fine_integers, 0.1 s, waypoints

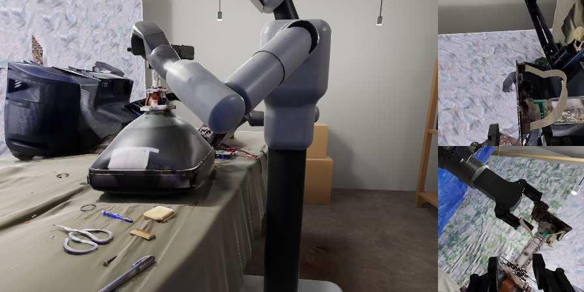R 322 -82 341, 59 61 53, 23 -75 62, 35. L 455 -20 444, 26 -96 -6, -3 5 -100, 43. Camera 102 1006 359, 12 -97 -21, -99 -12 0
32233,-8182,34054,10475,11000,27384,3512,45540,-1956,44390,-3016,21418,-20292,4253

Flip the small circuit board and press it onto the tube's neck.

32151,-8193,33989,10467,11028,27366,3574,45597,-1972,44191,-3049,21427,-20295,5213
